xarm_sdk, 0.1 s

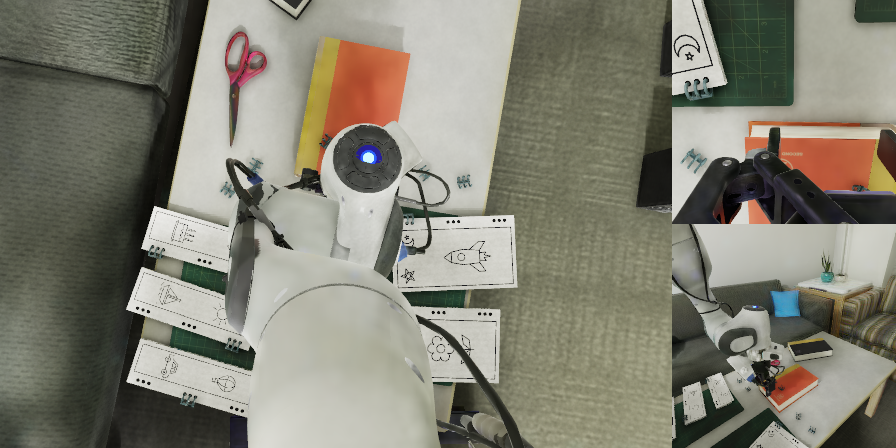R 595 51 93, -1 0 -100, 18 98 0, 72. Camera 506 109 965, 5 -5 -100, 0 -100 5
arm.set_servo_cartesian([595.1, 50.6, 92.9, -179.9, -0.4, 169.5])
arm.set_gripper_position(698)

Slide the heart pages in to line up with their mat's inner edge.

arm.set_servo_cartesian([594.2, 65.8, 91.1, -179.7, -0.3, 169.5])
arm.set_gripper_position(696)
